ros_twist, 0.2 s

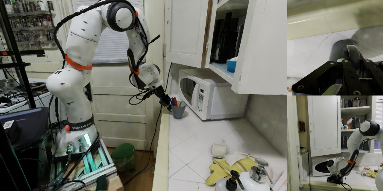R 561 3 64, 36 -48 -80, 80 60 0, 15. Camera -9 -688 500, 44 82 -36, 88 -48 -3

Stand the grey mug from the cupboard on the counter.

twist: {linear: {x: 0.002, y: -0.001, z: 0.003}, angular: {x: 0.00, y: 0.00, z: 0.00}}
gripper: {position: 0.040}
